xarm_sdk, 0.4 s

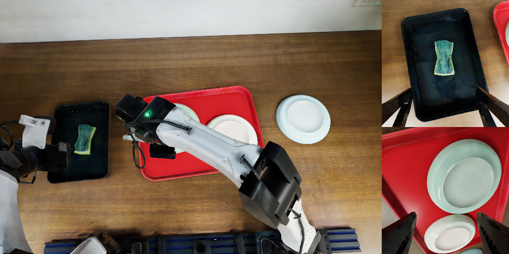R 300 84 111, 24 -6 -97, 96 -12 24, 76. L 270 381 152, 51 -9 -86, -14 -99 2, 78. Camera 66 24 790, 36 -1 -93, -4 -100 -1
right.set_servo_cartesian([300.5, 84.1, 111.2, 166.0, 2.0, 82.7])
right.set_gripper_position(695)
left.set_servo_cartesian([270.2, 381.3, 151.7, 178.6, -30.9, -7.2])
left.set_gripper_position(714)

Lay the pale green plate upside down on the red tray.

right.set_servo_cartesian([293.3, 90.3, 140.3, 165.5, 1.2, 82.3])
right.set_gripper_position(733)
left.set_servo_cartesian([270.2, 381.3, 151.6, 178.5, -30.8, -7.1])
